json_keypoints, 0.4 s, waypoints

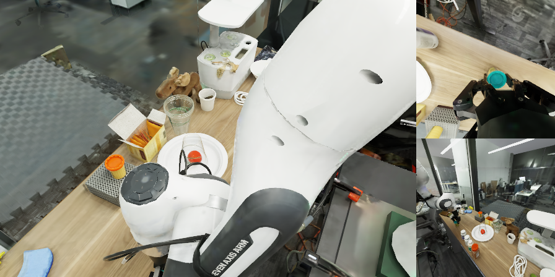R 482 297 49, 1 0 -100, -34 94 0, 51. Camera 295 430 723, 34 -56 -75, -86 -52 0
{"arm": {"points": [481.2, 296.9, 168.9, 493.9, 264.0, 48.9, 469.7, 330.4, 48.9]}}

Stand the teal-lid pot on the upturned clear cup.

{"arm": {"points": [476.0, 293.2, 278.2, 481.4, 279.0, 158.2, 470.6, 307.2, 158.2]}}
